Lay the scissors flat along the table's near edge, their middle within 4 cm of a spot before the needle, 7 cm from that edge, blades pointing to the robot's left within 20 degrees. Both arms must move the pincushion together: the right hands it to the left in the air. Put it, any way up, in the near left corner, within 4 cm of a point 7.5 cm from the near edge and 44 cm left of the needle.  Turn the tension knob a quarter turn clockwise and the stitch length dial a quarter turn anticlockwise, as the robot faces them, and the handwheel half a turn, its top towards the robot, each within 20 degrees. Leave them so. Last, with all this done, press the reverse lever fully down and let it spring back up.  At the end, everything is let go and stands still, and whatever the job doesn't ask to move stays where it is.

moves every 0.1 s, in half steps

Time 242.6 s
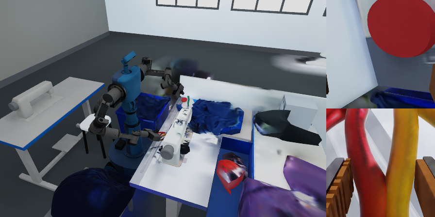C534 R493802588558559556570499429027 L548785727542575551452566442046

R513502523500488500490
R513502525500488500490
R513500525500488500490
R513502523500488500490
R513502525500488500490
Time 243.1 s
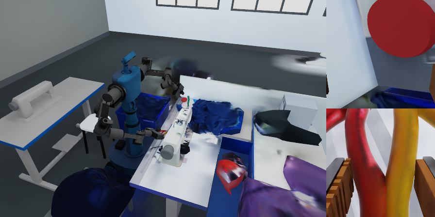C534 R497803594551559562578500437027 L548785727542575551452566442046

R513502525500488500490
R513500525500488500490
R513500525500488500490
R513502525500488500490
R513500525500486500490
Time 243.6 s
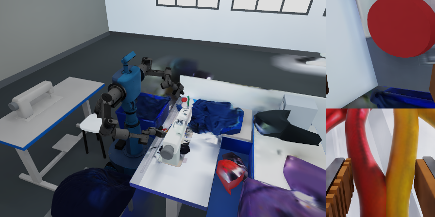C534 R500803600543560568584500446027 L548785727542575551452566442046

R513500525500488500490
R513500525502488499490
R513500525502488499490
R511502526500488500490
R511504526500488500490
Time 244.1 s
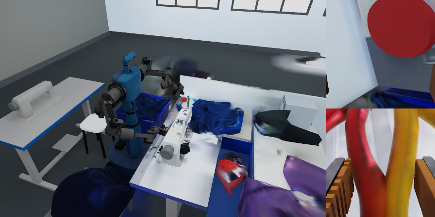C534 R504804606535559572590500456027 L548785727542575551452566442046

R513504525500490500490
R513508523500492500490
R511510524500494500490
R505510515
R501510504
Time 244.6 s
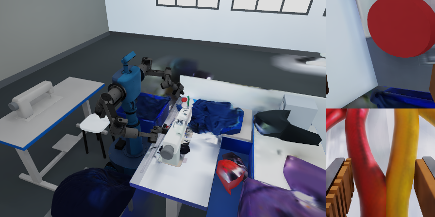C534 R507806611532559574592499461027 L548785727542575551452566442046

R500508500
R500506500
R500504500500500500514
R500500500500498500512
R500500500500498500505
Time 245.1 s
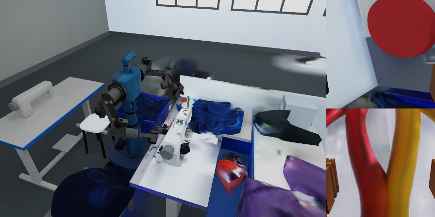C534 R507807611531559574592500462041 L548785727542575551452566442046

hold
hold
hold
R499490498
R499480496
R496476495498502501500
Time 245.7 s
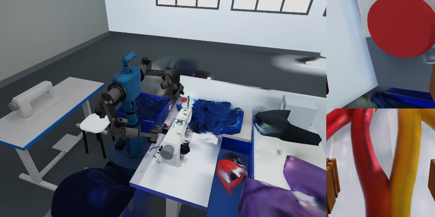C534 R506805611531559574592500462040 L548785727542575551452566442046

R496476495
R492478496491502503500
R489480498486506507500
R487482498484506508500
R485482499482506509500
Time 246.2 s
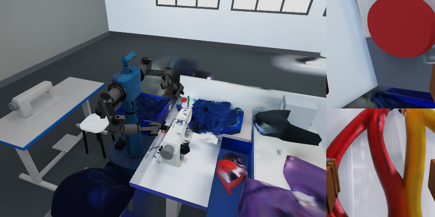C534 R503799610530569566590502457040 L548785727542575551452566442046

R485482501479506507500
R485482499479506507500
R485482499479506507500
R485482501480506509500
R485480501480506509500
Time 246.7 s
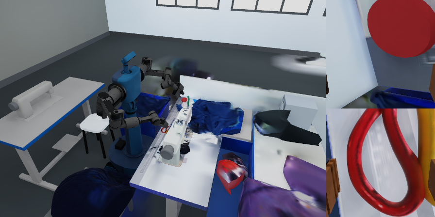C534 R499794610527582550586502449040 L548785727542575551452566442046

R484480502480508509500
R492490501487504505500
hold
hold
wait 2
R500502489499498496500
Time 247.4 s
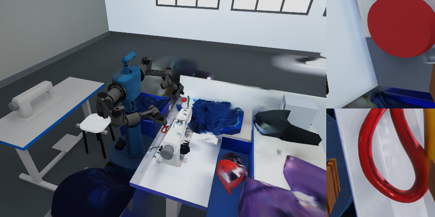C534 R497792610526587542585500448040 L548785727542575551452566442046

R505504460492496490500
R508508421484496485500
R507510389477496478500
R503510365472494474500
R495508351465490472500
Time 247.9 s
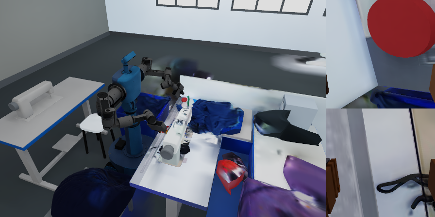C534 R498794584541587526586473457040 L548785727542575551452566442046

R485502344461490474500
R474496350458492477500
R467490361457492481500
R463486377460490484500
R464486400466492489500
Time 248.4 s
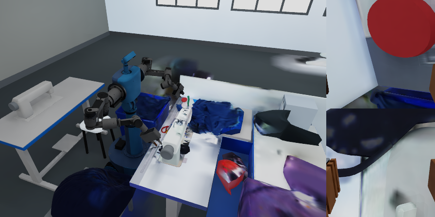C534 R490792548556583499582445482040 L548785727542575551452566442046

R472488427474496492500
R481492460486498497500
R492498484
hold
hold
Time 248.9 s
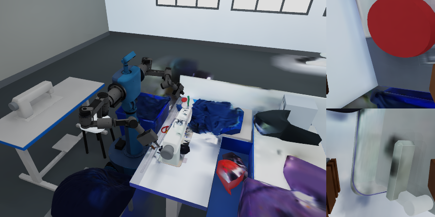C534 R487791540558581492580442489040 L548785727542575551452566442046

hold
hold
R508508497497498492483
R513518495497496486483
R513522495498496484494
R515522495498498484500
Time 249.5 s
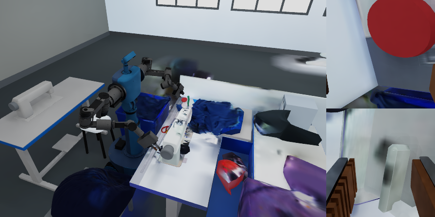C534 R490794539566575492574433492024 L548785727542575551452566442046

R513520495499498485500
R513516495497496486500
R508512497497498492500
R509508497498498494500
R516506496500500494500
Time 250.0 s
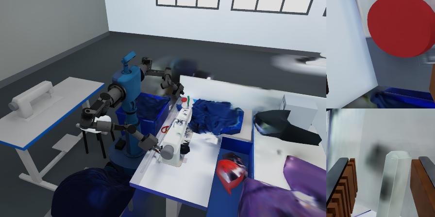C534 R493797538573568492567426494024 L548785727542575551452566442046

R514508497500500494500
R508504499
R502506499
R500512500
R499512498
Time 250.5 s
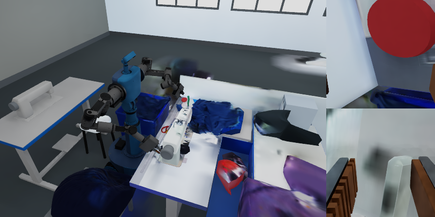C534 R495799537575566492566425494024 L548785727542575551452566442046

R497510497
R497508497
R499508496
R499506496
R496506495
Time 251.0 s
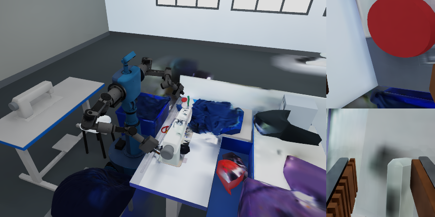C534 R495801537575565492565424495024 L548785727542575551452566442046

R496506495
R497506497
R499504496
R499504496
R497504497
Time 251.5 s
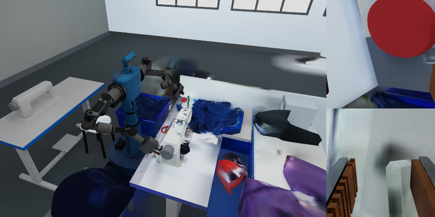C534 R494802536575565493565424495024 L548785727542575551452566442046

R497504499
R497504499
R497504497
R496504499
R496506499
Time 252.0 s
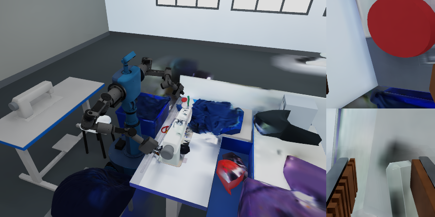C534 R494802536576565493565424496024 L548785727542575551452566442046

R497504499
R497504499
R495506498
R495504498
R496504499
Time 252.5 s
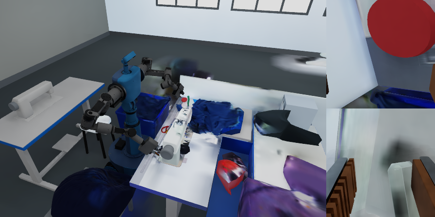C534 R494803536576565493565424496025 L548785727542575551452566442046

R497504499
R497504499
R497504499
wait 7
R497502499
hold
R499492503
R501482508
R494480508500500506500
